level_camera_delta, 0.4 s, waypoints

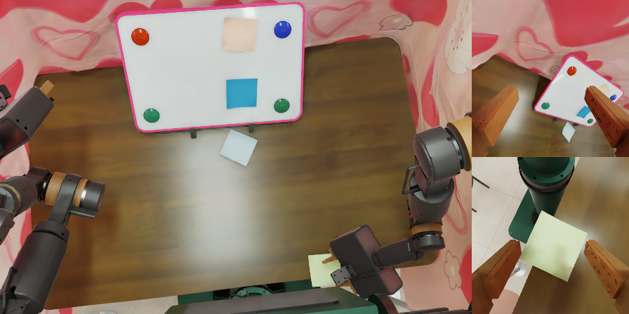R 226 1066 -81, -44 86 -24, -49 0 87, 51. L -351 760 244, 11 65 75, 82 -49 30, 53. Camera 1132, 0 98 17, 100 0 0

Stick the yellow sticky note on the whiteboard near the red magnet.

R499504502500500500475 L500500500500500500499
